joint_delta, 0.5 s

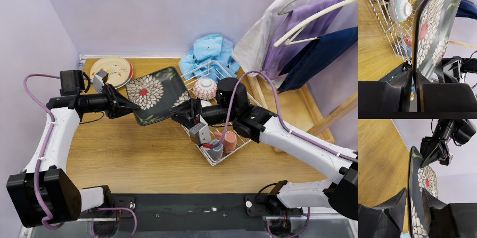R joints 43 77 59 -3 -48 -83, 230 53 277, -6 97 -24, 39 24 89, 26. L joints 7 75 61 -38 60 -40, 285 185 244, 41 -82 -41, 16 -38 91, 7. Camera -111 42 853, 49 -1 -87, -1 -100 0

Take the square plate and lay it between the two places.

R388372401497455666500 L581445403592451424493
